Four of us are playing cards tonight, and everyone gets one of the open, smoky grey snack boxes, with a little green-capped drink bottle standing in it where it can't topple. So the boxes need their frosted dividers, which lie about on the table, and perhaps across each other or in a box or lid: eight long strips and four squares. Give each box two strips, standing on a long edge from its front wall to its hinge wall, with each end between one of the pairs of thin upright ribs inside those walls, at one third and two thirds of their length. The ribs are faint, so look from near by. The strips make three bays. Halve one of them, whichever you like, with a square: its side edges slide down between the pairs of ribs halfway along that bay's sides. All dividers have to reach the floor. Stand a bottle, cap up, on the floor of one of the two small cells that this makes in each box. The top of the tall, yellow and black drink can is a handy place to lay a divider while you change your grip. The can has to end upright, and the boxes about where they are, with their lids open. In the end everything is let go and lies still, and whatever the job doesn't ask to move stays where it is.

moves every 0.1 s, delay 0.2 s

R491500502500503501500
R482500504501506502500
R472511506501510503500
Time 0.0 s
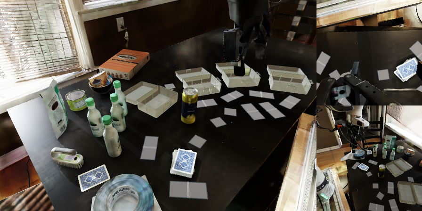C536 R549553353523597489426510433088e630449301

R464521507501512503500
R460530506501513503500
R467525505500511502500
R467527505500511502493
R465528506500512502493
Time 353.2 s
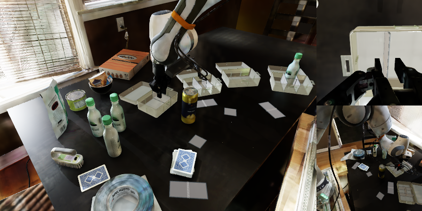C536 R496625435497600505438503422028e563484372

R503498496
R503495496
R503486497
R503477497
R513471495498502499500
R523467493498504499500
R537476489498506500505
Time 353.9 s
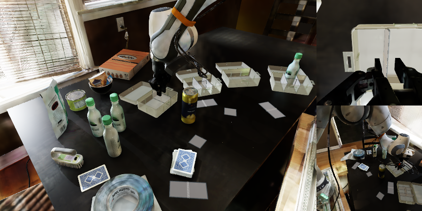C536 R495621436498600506438503422028e564482371

R547486487497507500505
R553495485497508500500
R539499488498507501500
R537500488499507503500
R536500488499507504500
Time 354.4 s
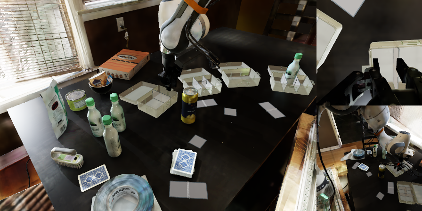C536 R509615434501600505433504426033e570474368

R542500488499508504500
R532499491499507504500
R534499491499507504507
R535499491499507504507
R541500490499508503505
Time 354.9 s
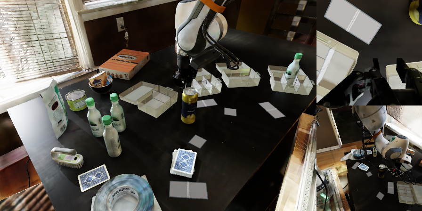C536 R523616431502600504427504431034e575469366

R532499492500506503500
R533498492500506504500
R534498492500506504500
R541499491500507504500
R532499494500505503500
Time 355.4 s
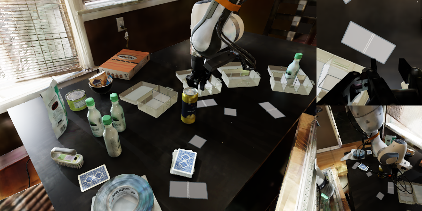C536 R537617429503600503422504437040e580465365

R534499494500505503507
R535499494500505504507
R541499493500506504506
R532499495501504504500
R535498495501505503500
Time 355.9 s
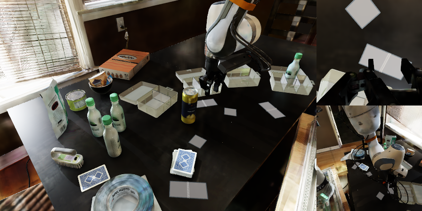C536 R551618426503600501417503445047e585463364

R536498495501505503500
R541499494501506503500
R532498496501504503500
R535499496501504503507
R536499496501505503507
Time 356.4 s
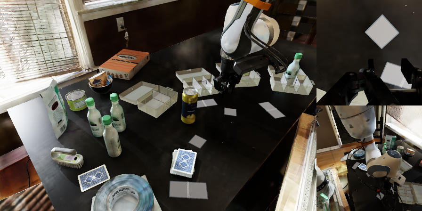C536 R565619423503600501413503451047e590460364

R542499495501506503505
R533499497502504503500
R535499497502504503500
R537499497502505502500
R543499496501506502500
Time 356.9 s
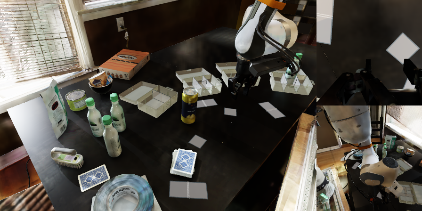C536 R579620421502600500409502458054e595459364

R534498498502504502500
R536498498502504502506
R537499498502505502506
R540499497502505502505
R535499499502504502500
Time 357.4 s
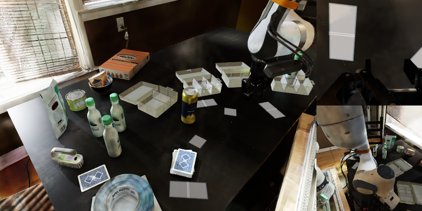C536 R592621418502600499406502465058e600458364

R531501499502504502500
R525502500502503502500
R521503501502503502500
R518504502502502502500
R515504503502501502500
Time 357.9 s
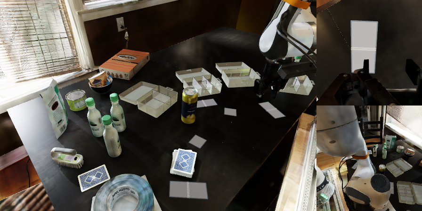C536 R604621416502600498404501471060e605458364

R513505503503501502500
R511505503503501502500
R510506503502501502500
R509507503
R507507504
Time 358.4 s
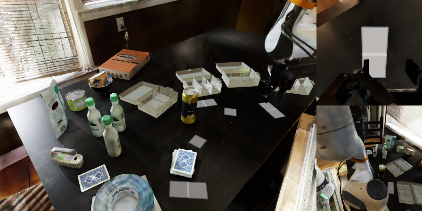C536 R610622416502600498403501474060e608458365

R505506505
R502505506
R501505506
R500504506
R500504506
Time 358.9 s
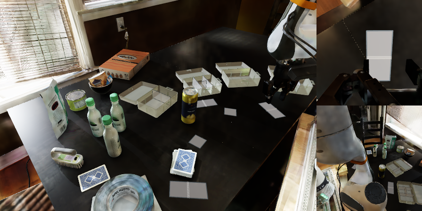C536 R612622415501600498403501475060e609458365

R501504505
R501503504
R500502503
R500501503
R499500503
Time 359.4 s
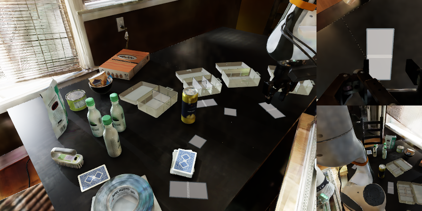C536 R612623416500600499403500475060e610459366

R499500503
hold
hold
hold
hold
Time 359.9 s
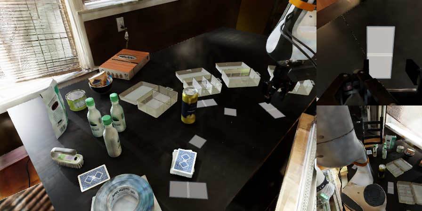C536 R612624417500600500403500474060e610460367

hold
R502509500
R504516501
R505521502
R506520502
R504519502
R503516503
R501513503
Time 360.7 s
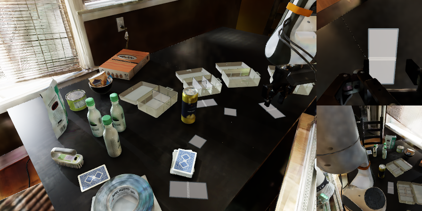C536 R613628416500600499403500475060e610463371

R501512503
R501511502
R501509502
R501508502
R501508502
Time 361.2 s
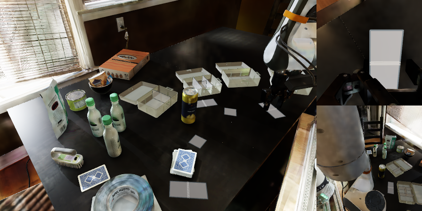C536 R613633416500600499403500475060e611466375

R501505502
R501503502
R501501502
R500500502
hold
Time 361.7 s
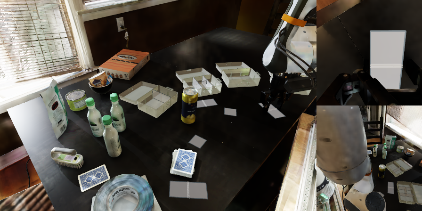C536 R613635417500600499403500475060e611468377

hold
hold
hold
hold
hold
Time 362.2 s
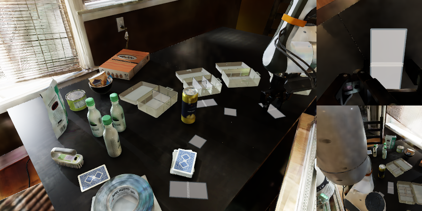C536 R613635417500600500403500474060e611468378

R500500499500500500460
R500500499500500500460
R500500499500500500460
R500500499500500500460
R500500499500500500460
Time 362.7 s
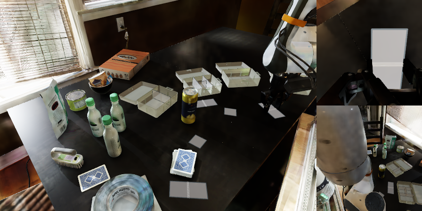C536 R613635417500600500403500474051e611468378

R500500499500500500460
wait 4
R500492499
R500485499
R485472505500495500490
R469459511500489500490
R457457514499487499490
R451460513498486499490
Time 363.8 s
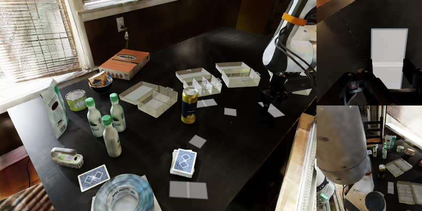C536 R612633419500600501404500473051e611467376

R451466512498487499490
R465476509498491499490
R467479510497492498490
R466480512497492498490
R460478515497491498490
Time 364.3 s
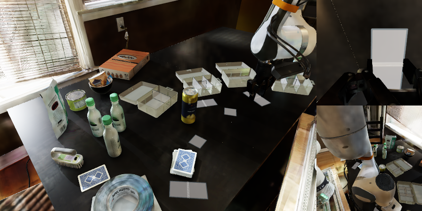C536 R596623424499600503410500457051e604461368

R467480512497493498490
R464479510497493498490
R463478507497492498490
R458477507498491498490
R465479505498493498490
